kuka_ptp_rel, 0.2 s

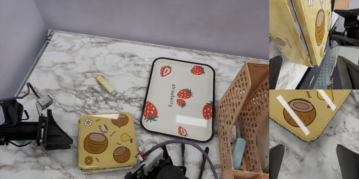R joints 58 82 28 27 5 2, 207 8 79, 54 71 -45, 79 -61 -1, 84. L joints 25 101 46 -50 71 26, 235 246 80, 31 -89 -33, -5 -36 93, 84. Camera 49 -7 752, 53 10 -84, 19 -98 0

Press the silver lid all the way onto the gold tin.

R: PTP_REL {A1 -0.21, A2 2.59, A3 0.52, A4 -0.30, A5 -0.33, A6 0.03}
R: GRIP(84.1)
L: PTP_REL {A1 -0.34, A2 -4.11, A3 -2.69, A4 4.78, A5 -1.01, A6 -1.54}
L: GRIP(83.8)
